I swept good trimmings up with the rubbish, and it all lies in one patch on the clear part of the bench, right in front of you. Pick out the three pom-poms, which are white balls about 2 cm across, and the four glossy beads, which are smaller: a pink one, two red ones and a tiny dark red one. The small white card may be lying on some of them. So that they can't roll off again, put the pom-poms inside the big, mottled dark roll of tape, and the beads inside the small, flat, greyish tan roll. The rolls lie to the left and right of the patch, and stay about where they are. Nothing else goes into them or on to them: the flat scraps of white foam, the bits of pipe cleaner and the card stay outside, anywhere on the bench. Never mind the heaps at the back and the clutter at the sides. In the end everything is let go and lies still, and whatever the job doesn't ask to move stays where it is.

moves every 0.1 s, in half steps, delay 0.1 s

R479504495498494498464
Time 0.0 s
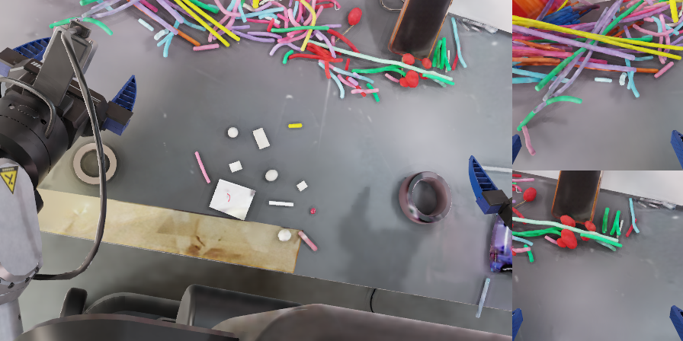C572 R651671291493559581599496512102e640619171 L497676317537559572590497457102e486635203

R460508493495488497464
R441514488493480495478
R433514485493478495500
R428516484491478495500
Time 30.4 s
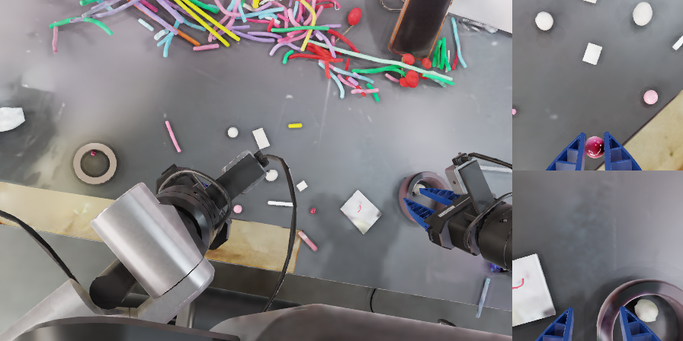C572 R627698278477589540586500551032e663612192 L539697277535588531567499426012e467629211

R418494508500488502500 L441494508500496502500e469474485
R422494507502488502500 L441496510
R422496507502488502500 L443496512
R422498507500488502500 L441498512
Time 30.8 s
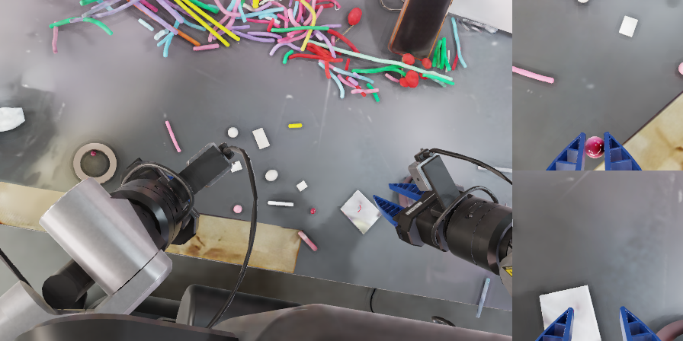C572 R612697279474589538582499558032e658618196 L527695279534588532568500427012e460623209

R422498509500488502500 L441500510500498500500
R422500509500488502500 L439504510e472468493
R422502509500488502500 L439504512500496502500e475470494
R424504509500488502500 L437504513
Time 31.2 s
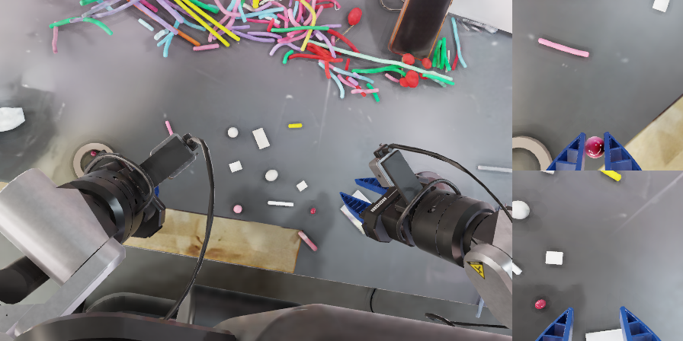C572 R597697280470588536576500565032e652624201 L516695281535588532569499427012e453616209

R424504509500488502500 L439506512
R454502506500492500500e470520515 L461506509
R461504507500494500500e472516513 L469506507
R459510507500494500500 L469506509
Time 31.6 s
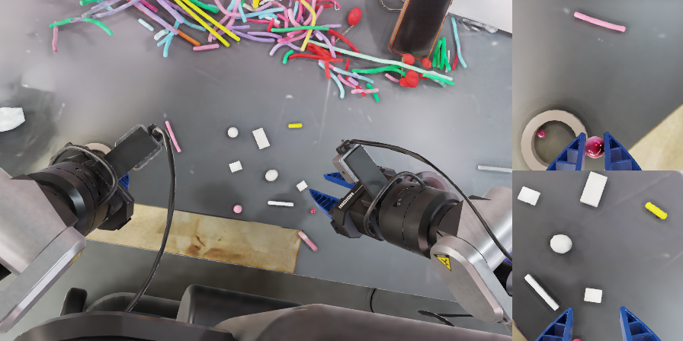C572 R585698281467588534572500570032e646629206 L507696283534588533570500428012e448610210

R452508506500492502500 L461508511
R472504505 L477506506500498502500e497494496
R481506505500496500500 L485508505e503502495
R481510505 L489510506
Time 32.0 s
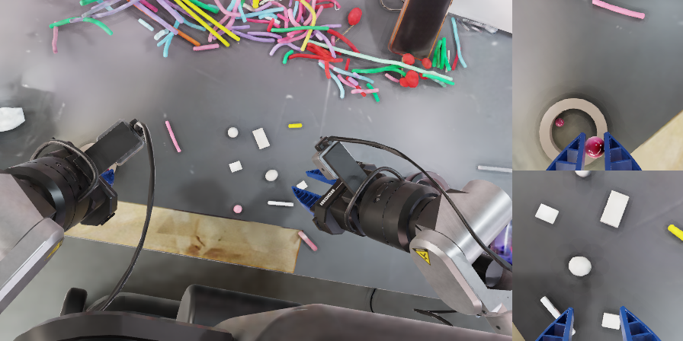C572 R578700282466588532569500572032e641631209 L502698284533588533570500429012e446608211

R481510505500496500500 L487510508
R483508505 L491508508
R485504505 L493506505
R487504504502498500500 L495506505
